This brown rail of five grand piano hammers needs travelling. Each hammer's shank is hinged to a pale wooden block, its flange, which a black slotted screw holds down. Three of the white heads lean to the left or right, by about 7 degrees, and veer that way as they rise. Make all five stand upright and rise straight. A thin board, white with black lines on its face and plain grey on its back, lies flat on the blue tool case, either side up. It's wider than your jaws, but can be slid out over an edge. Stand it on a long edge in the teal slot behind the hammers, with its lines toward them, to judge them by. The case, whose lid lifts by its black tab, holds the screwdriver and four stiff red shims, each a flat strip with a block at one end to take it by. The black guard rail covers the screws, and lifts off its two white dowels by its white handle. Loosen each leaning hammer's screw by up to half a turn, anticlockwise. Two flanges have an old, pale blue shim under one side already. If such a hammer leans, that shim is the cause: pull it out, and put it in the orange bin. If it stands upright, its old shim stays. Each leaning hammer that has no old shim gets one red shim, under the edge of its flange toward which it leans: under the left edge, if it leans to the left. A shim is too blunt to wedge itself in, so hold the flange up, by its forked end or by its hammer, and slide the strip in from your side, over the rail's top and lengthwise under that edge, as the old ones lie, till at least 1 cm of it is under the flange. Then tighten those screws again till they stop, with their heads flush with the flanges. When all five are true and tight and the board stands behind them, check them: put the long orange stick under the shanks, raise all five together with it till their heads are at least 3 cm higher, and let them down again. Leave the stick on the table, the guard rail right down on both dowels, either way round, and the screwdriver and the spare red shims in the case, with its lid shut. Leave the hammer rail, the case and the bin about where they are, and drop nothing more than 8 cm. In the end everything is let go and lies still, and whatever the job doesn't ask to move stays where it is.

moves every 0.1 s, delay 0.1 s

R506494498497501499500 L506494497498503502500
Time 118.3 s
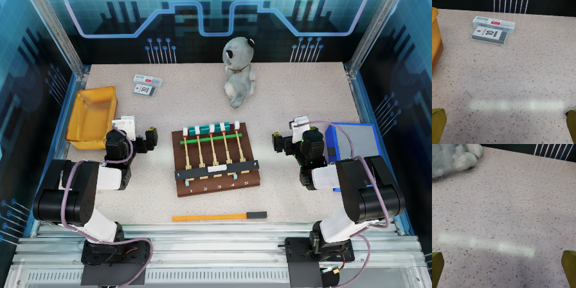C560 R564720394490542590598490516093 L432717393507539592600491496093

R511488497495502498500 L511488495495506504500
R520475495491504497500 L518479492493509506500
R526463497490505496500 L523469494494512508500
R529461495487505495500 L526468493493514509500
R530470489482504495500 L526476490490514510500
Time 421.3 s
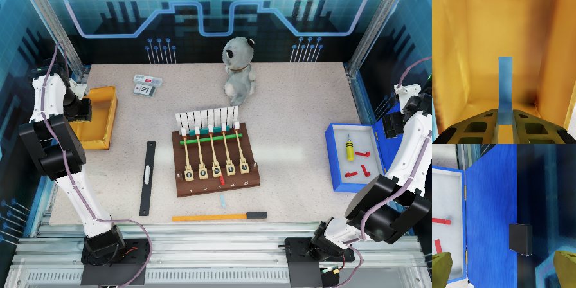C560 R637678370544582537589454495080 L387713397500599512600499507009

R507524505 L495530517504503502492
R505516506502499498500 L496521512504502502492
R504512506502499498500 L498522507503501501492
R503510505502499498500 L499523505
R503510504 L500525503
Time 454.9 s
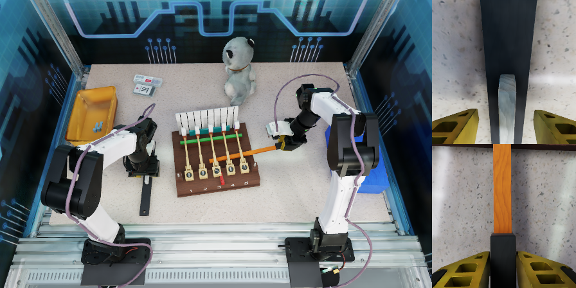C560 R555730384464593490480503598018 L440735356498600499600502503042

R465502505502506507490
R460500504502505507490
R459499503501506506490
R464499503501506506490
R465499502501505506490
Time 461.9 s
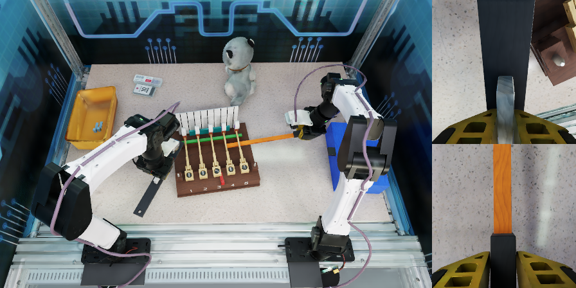C560 R573719390468595502487493599018 L456713347498600498591501459010

R540489491493497489490 L521485496500518499491
R538491491493498490490 L520488497500517499491
R536492492492499492490 L523490499499519500491
R533493493490500494490 L525491500499521500491
R525498490490507498490 L532491503499524500491
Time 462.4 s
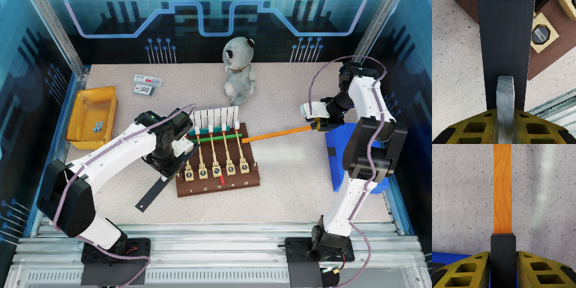C560 R586710393478597507488491599018 L464709347498600499580501440010

R519505484491514501490 L535492504500526500491
R509512475491520504490 L537493506500527500491
R503513472492525506490 L537494507500527500491
R496507473497527506490 L539494508500527500491
R494502477501528506490 L540494508500527500491
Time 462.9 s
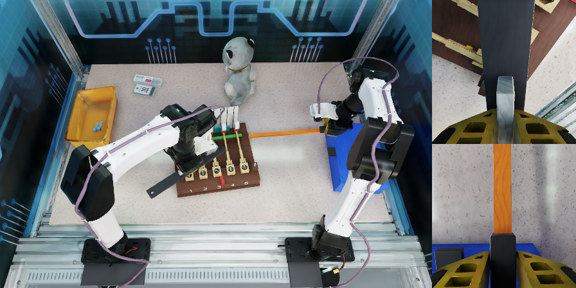C560 R591712388476597504506497600018 L478707351498600498558500418010

R491503476502528506490 L541493508500527500491
R490506475502529506490 L542493508500527500491
R493506483501522505490 L528495504500520500491
R492508482502522505490 L524497502500518500491
R491511480502524505490 L521498501499517501491
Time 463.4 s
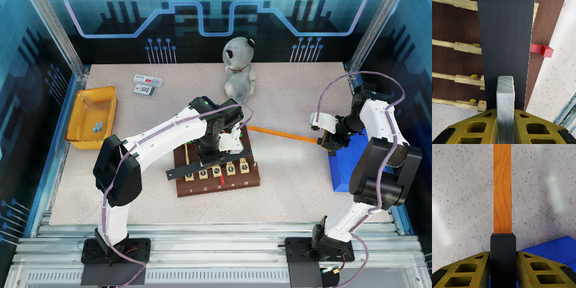C560 R588712377473595514535496594018 L494706356499600500531500405010

R487517470502527506490 L521504502500514500491
R485517470502529506490 L516511500500511500491
R486520475503530506490 L507515496499507500491
R486524479504530507490 L506517498500504500491
R486526484504529507490 L505516498
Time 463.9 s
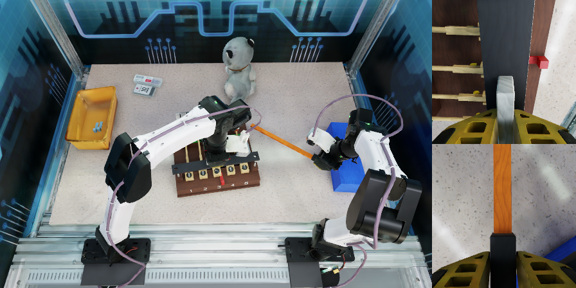C560 R582719362474594523562498578018 L498708357498600499519499402010

R486526487504527507490 L506511499
R491517497504520505490 L507507499
R495514502504515504490 L507506499
R498514505504512503490 L506506498
R498518503503508502490 L506506498
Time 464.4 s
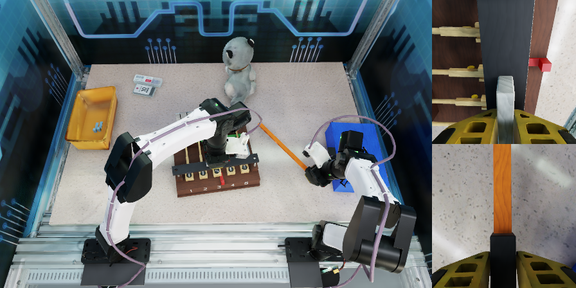C560 R578727356475591532580501560018 L499710357497600499518499402010

R498518503502505501490 L505505498
R499513505502503501490 L503503499
R500512506
R500514504
R499516501
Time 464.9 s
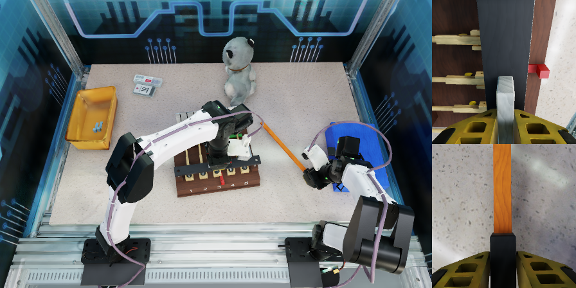C560 R578731356476590536583500556018 L500712356498600499517500401010

R499514500
R499513501
R499514501
R499516500
R499513499
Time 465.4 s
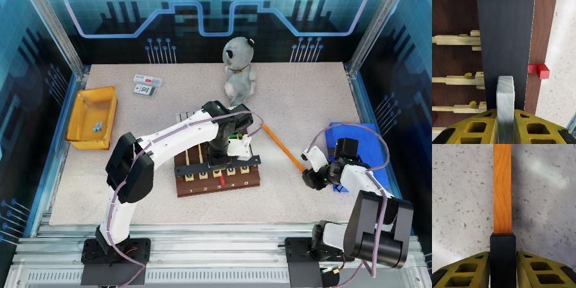C560 R578734356476590536583500556018 L500712356498600499517500401010

R499510499
R499508500
R499508499
R498508498
R498508498
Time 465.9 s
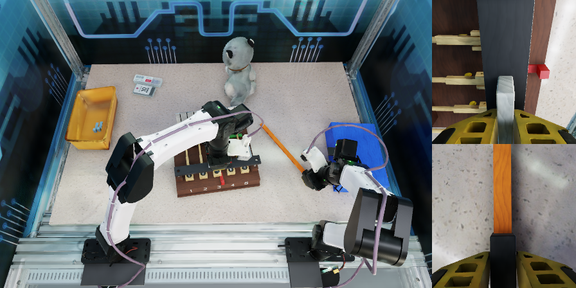C560 R578735357476590537583499556018 L500712356498600499517500401010

R499507498
R499504500
hold
hold
hold
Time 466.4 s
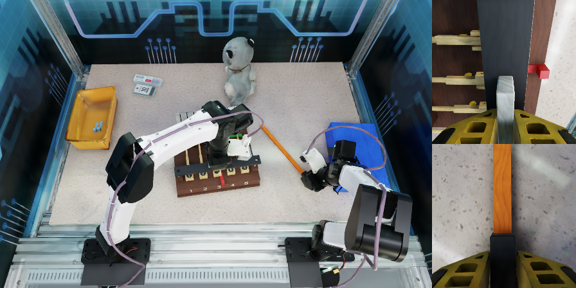C560 R577737356475590536584501555018 L500712356498600499517500401010

hold
hold
R500500499500500500523 L499502500
R500500499500500500523 L499504499500501499491
R500500499500500500520 L499506499
L500505501
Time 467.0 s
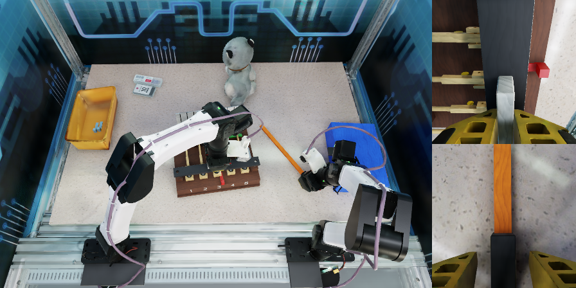C560 R577737356475590536584501555039 L499713355496600498517499401010

R500493499 L503501503502501496491
R500486499 L503501502502501496491
R500471500 L501498501502501496491
R501457501 L500495501501501497491
R501459503 L500491500
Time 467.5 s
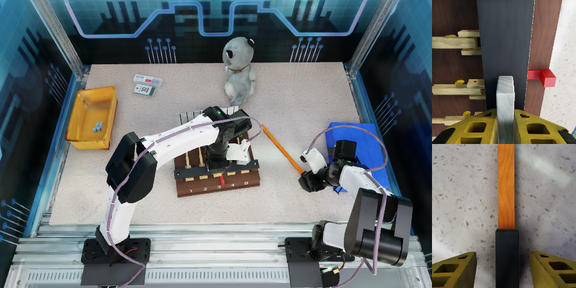C560 R577734356475590536584501555040 L499717356497600498515499401010

R500458501499500500520 L500489500
R498460496496500500520 L500489500
R499461497496500500511 L500489500
R500461499 L500490500
R500466497 L500490499
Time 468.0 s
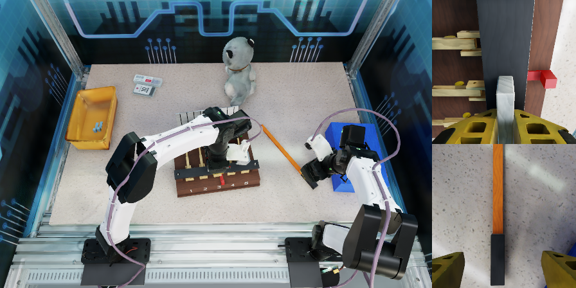C560 R577719359475589538583499556060 L499718356497600499515499401010

R500470497 L500490499
R500472497 L501492499
R501476497 L501496499
R501480497
R501482498 L501502500
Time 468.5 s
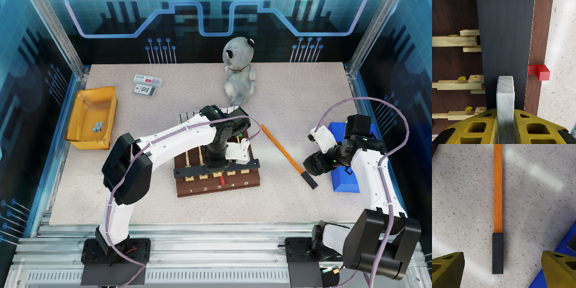C560 R577710360475590537583501556060 L499715355500600499513499401010

R501483498 L501502501
R501483499 L501502501
R502484499 L501501501
R502485499 L501501501
R502488499 L501501501
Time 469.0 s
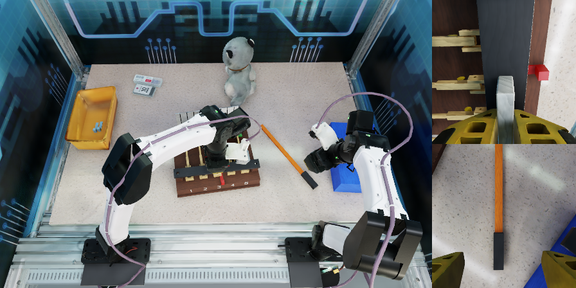C560 R577706361475590536583501556060 L499715355500600499513499401010

R502491498 L501501501
R502493498 L501501501
R502493499 L501501501
R502493499 L501501501
R502493500 L501501501
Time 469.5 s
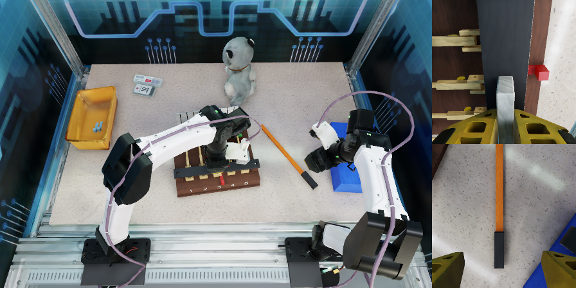C560 R577705360475590536583501556060 L499715355500600499514499401010

R502494500 L501502501
R502497499 L500502501
R502500498 L500502501
R502502499 L500502501
R502501500 L500502500
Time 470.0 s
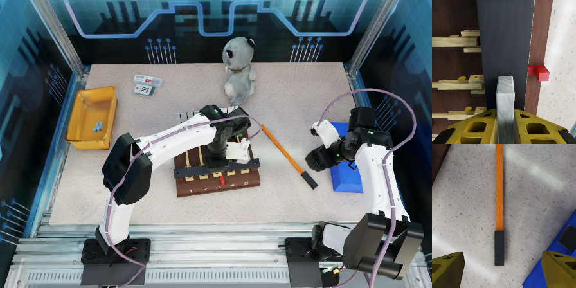C560 R577703360475590536583501555060 L499714355500600499514499401010

L500502500
L500502500
L500503500
L500502500
L500504501
L499505501
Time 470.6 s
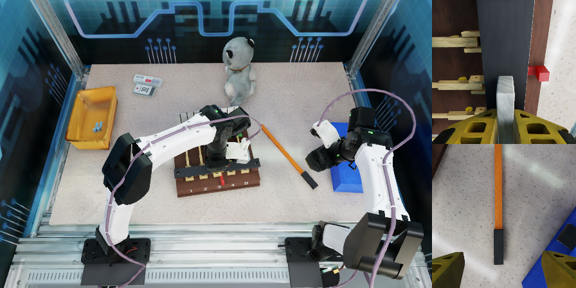C560 R577703360476590535583501555060 L499714355500600499514499401010

L499506502500499500491
L500508501
L500510501
L500513501
L498515500
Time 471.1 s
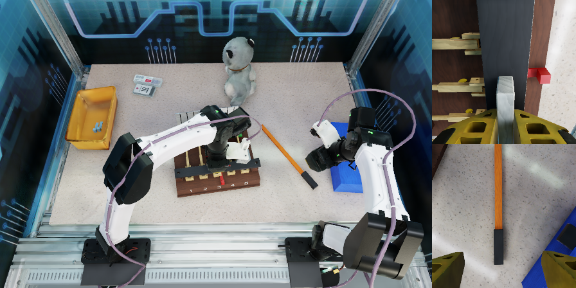C560 R577703360476590535583501555060 L500715356500600500514499401010

L498517500
L499517500
L499516500
L500514500
L500512500
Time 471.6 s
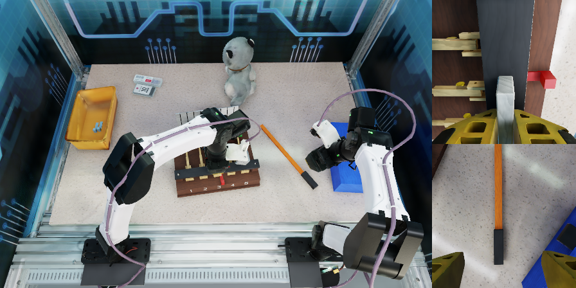C560 R577703360476590535583501555060 L499717356500600500515500401010

L500511499
L499509499
L500508499
L500506499
L499506499
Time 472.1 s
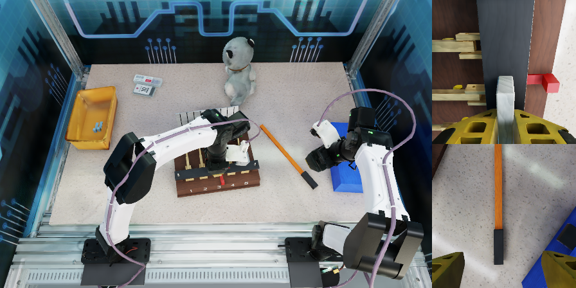C560 R577703360476590535583501555060 L499719356500600499515500401010

L499506499
L500500500
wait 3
L501500501500500500533
L501500501500500500533
L501500501500500500524
hold
L501497500
L500497501
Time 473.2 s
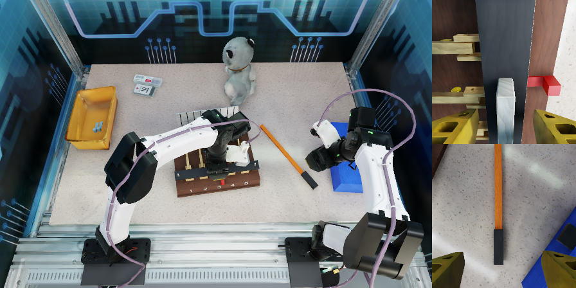C560 R577703360476590535583501555060 L499720356499600499515499401042

L500497501
L500497501
L500490501
L501482501
L495469500500499499500
L487460497499498501500
L470464496499494501500
L458468496499490499500
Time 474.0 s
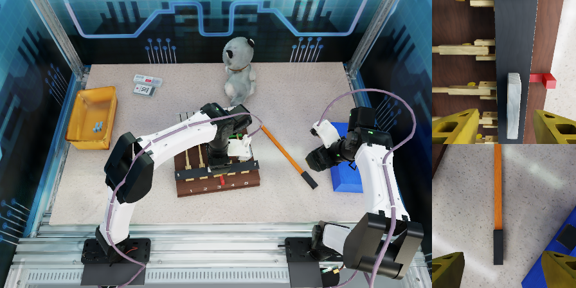C560 R577703360476590535583501555060 L501713358502600501516500401042

L454473495500489499500
L451477493500488498500
L452482493500488498500
L450486493500487498500
L465488495500491498500
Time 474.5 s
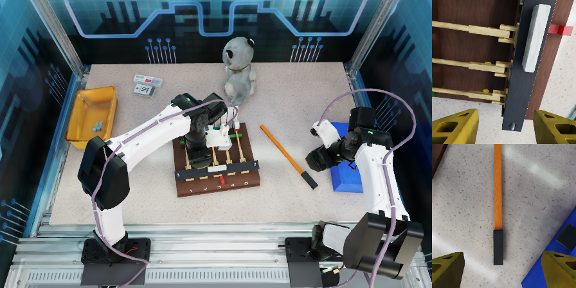C560 R577703360476590535583501555060 L484705359504600501530500405042

L467488495501491497500
L464489495501490496500
L456489494501488496500
L467488497503491496500
L473488496503493497500
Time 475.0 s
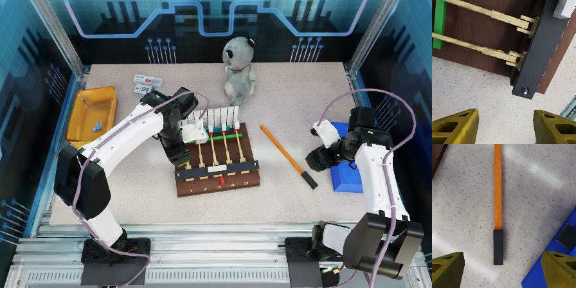C560 R577703360476590535583501555060 L469702360506600502546499411042

L476491495502495497500
L474493494501495497500
L474493495502495498500
L479493494502497498500
L484494493501499498500
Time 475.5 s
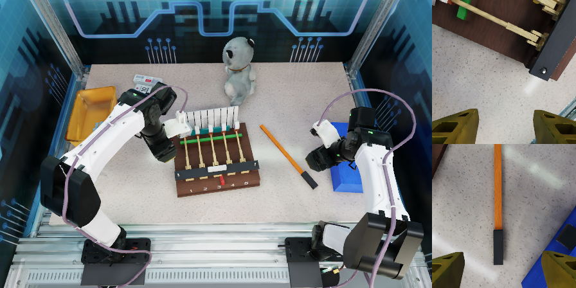C560 R577703360476590535583501555060 L460700361509599505555500416042

L486495493501499499500
L487496491
L488496490501499499500
L487495490
L487495491501499499500
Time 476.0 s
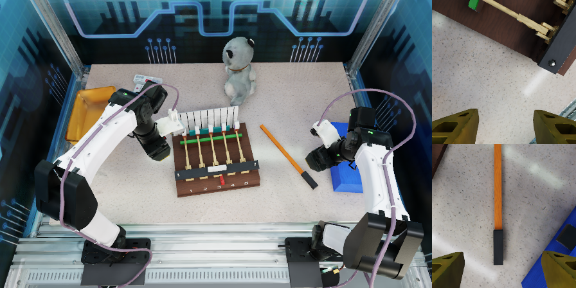C560 R577703360476590535583501555060 L455699362510599507558500418042

L490496491
L493498490
L496498489
L497498490
L496498490
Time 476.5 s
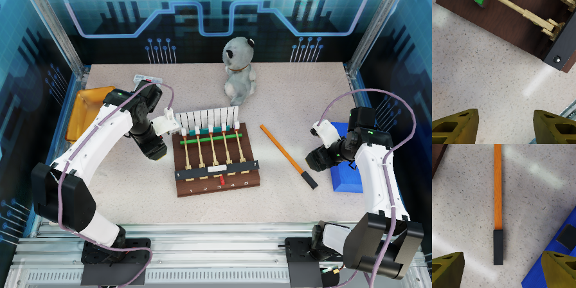C560 R577703360476590535583501555060 L453698362510599507559500419042

L496498490
L497497492
L498498495
L499500497
L499502498
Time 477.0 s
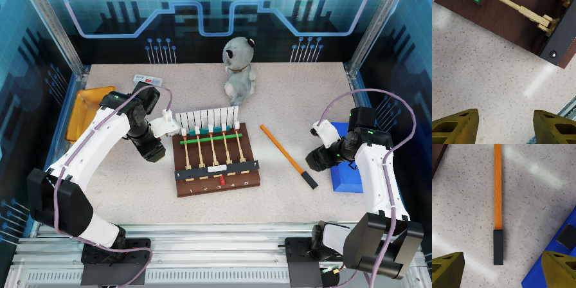C560 R577703360476590536583501555060 L453697360511599508558501419042

L499501499
hold
hold
hold
hold
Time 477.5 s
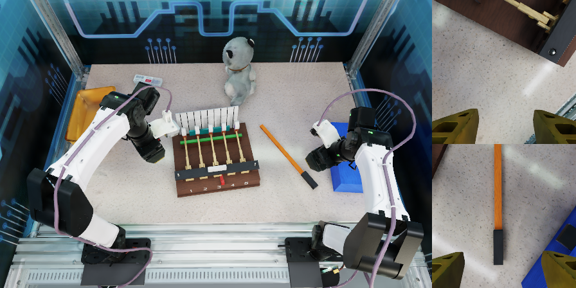C560 R577703360476590536583501555060 L452697359510599507558500419042

hold
hold
hold
hold
hold
